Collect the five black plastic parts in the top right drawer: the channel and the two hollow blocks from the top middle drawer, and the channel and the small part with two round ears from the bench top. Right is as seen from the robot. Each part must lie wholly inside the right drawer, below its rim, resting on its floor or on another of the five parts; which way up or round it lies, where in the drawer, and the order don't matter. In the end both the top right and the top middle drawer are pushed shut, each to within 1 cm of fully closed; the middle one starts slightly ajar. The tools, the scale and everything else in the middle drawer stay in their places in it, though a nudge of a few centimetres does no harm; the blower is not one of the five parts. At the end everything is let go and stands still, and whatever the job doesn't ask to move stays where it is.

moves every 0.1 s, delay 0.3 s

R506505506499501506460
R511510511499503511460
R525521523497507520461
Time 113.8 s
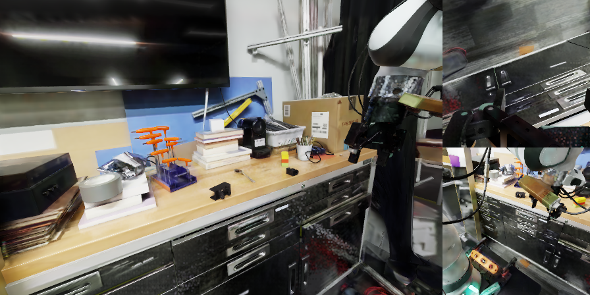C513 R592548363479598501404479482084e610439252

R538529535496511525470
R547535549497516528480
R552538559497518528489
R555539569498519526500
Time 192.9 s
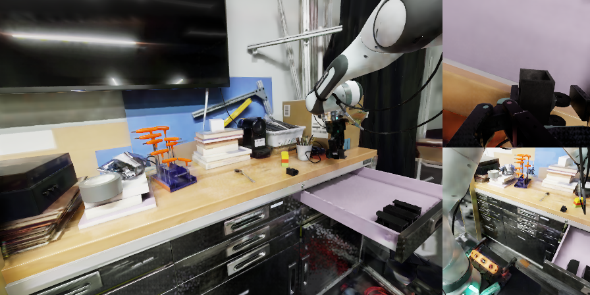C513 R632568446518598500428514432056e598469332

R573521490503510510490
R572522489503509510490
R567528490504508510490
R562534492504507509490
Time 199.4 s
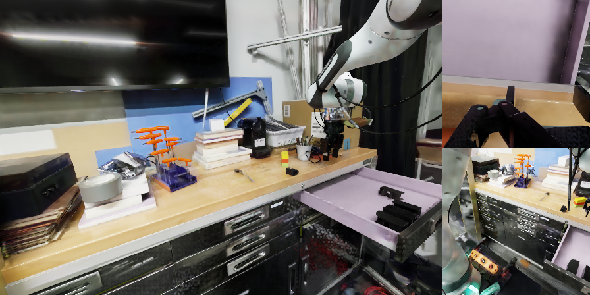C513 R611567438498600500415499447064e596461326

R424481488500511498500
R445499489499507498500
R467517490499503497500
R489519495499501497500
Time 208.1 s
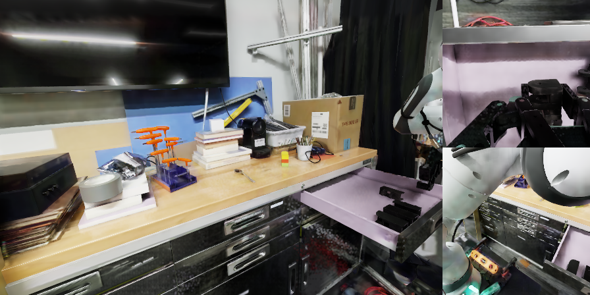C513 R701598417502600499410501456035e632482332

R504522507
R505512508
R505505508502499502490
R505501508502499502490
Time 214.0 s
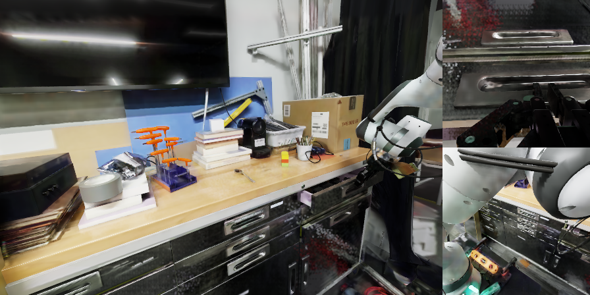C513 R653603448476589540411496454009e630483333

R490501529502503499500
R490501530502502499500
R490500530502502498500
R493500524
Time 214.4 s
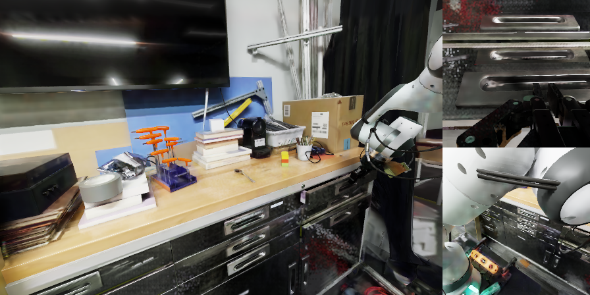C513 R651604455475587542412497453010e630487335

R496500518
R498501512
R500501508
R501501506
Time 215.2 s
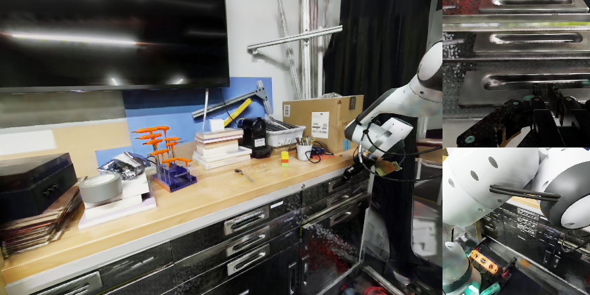C513 R648604462476586544411498454010e628491338

R498501505
R498501505
R498500505
R498500504
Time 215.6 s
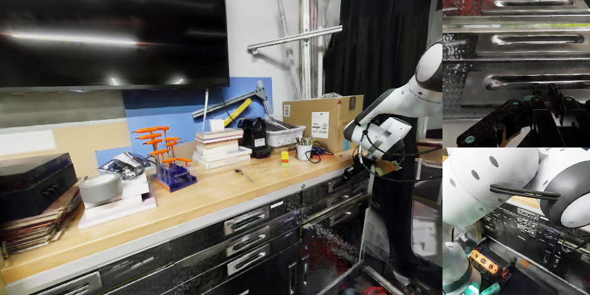C513 R648604462477587544411499455010e627491338

R497500504
R504497494502499499500
R511494484503499499500
R519490468502499499540
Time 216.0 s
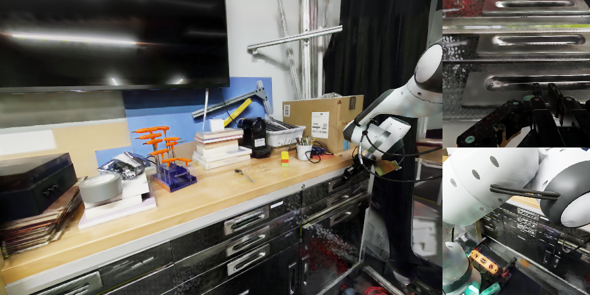C513 R648604462477587544411499455010e627491338

R526486451502498500540
R526484441500499501540
R522482437499499502540
R511484449499499501540
R499488461499498501540
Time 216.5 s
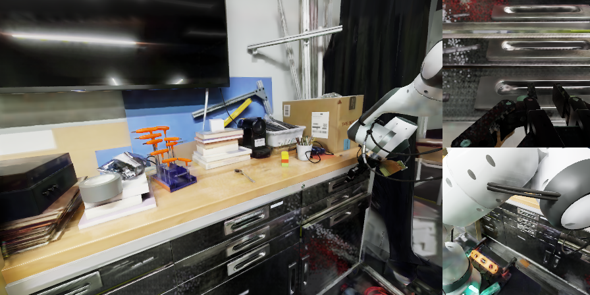C513 R654603459479587545410501455025e630489336

R492492472499498501536
R489495477500498501527
R492497480500498500518
R495497480500498500510
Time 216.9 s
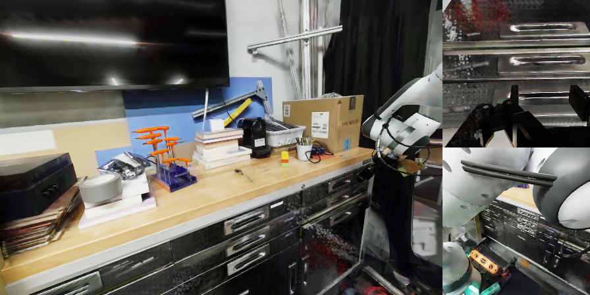C513 R661600450478587545410500457060e634483331

R496498480
R495502481
R493508483
R492511488
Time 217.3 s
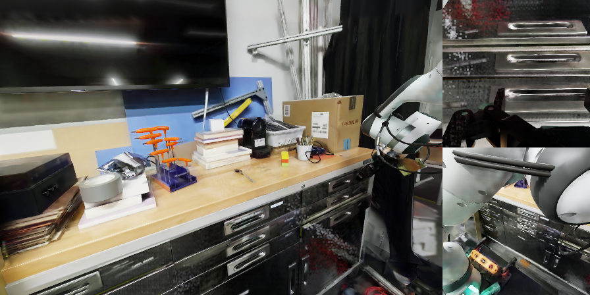C513 R660598449478586546410501456083e633481330

R494511493
R496507499
R500503502
R502501504
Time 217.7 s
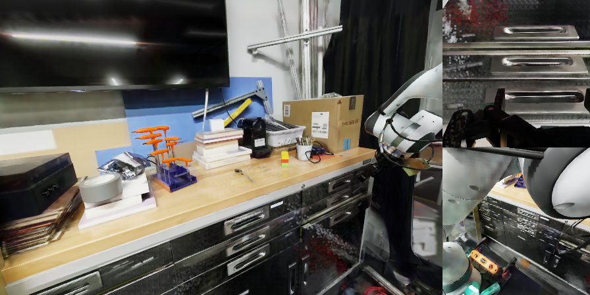C513 R659598445477587545411500455083e634478328

R502500504
R502500504
R502500504
R502500504
R502500504
R501501503
R501502502
R500503502
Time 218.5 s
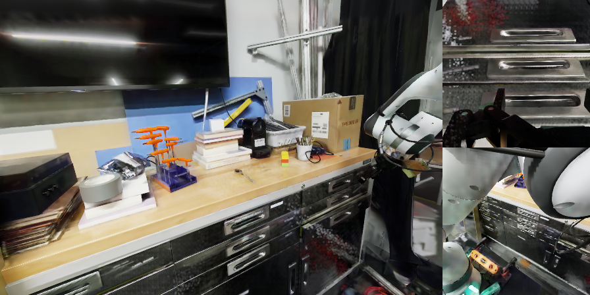C513 R658598444477587544411500455083e633478328

R500503501
R500503501
hold
hold
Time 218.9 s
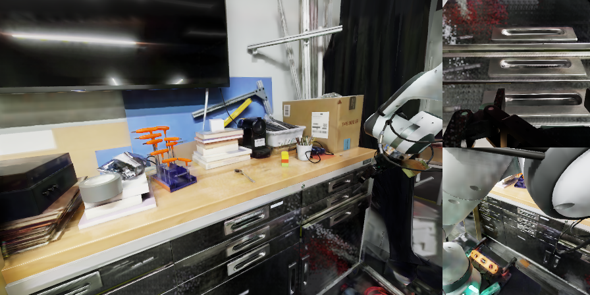C513 R658598445477587545411500455083e634478328

hold
hold
hold
hold
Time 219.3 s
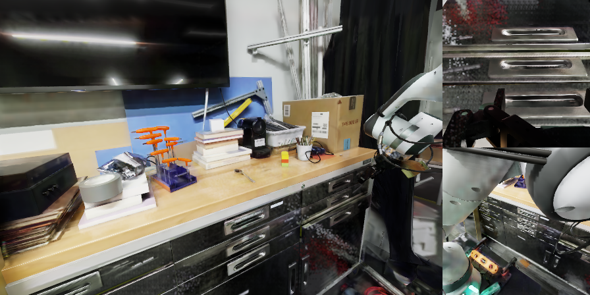C513 R658599445477587545411500455083e634478329

hold
hold
hold
hold
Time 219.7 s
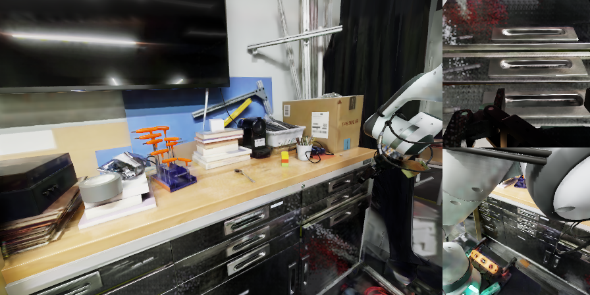C513 R658599445477587545411500455083e634479329

hold
hold
hold
hold
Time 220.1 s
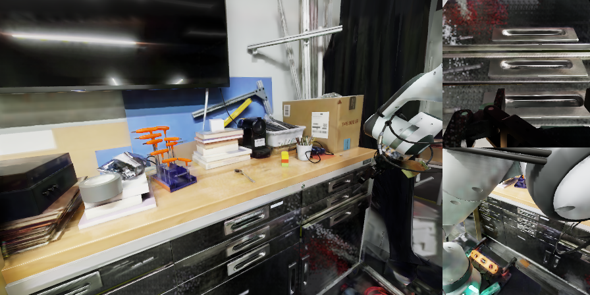C513 R659599445477587544411500455083e634479329

hold
hold
hold
hold
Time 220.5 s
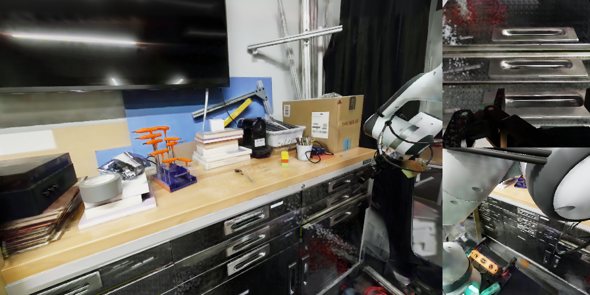C513 R659599445477587544411500455083e634479329

done
